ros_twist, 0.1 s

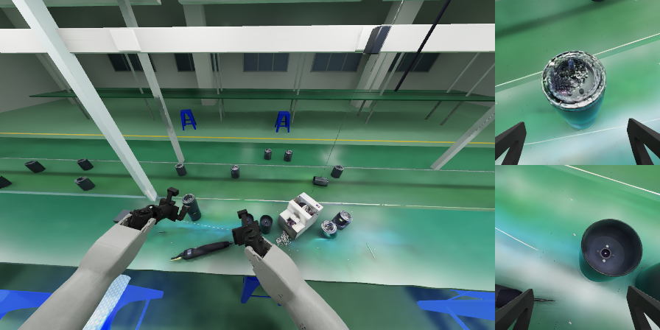R 504 74 118, 67 21 -72, 33 -94 3, 81. L 585 398 189, 73 -23 -64, -36 -93 -7, 89. Base. Camera 156 58 789, 79 0 -62, 0 -100 0

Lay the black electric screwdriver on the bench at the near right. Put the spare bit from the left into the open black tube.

right_twist: {linear: {x: -0.018, y: 0.032, z: 0.051}, angular: {x: -0.11, y: 0.03, z: 0.50}}
right_gripper: {position: 0.073}
left_twist: {linear: {x: -0.075, y: 0.019, z: -0.012}, angular: {x: 0.30, y: 0.26, z: -0.49}}
left_gripper: {position: 0.046}
cmd_vel: {linear: {x: 0.000, y: 0.000}, angular: {z: 0.00}}
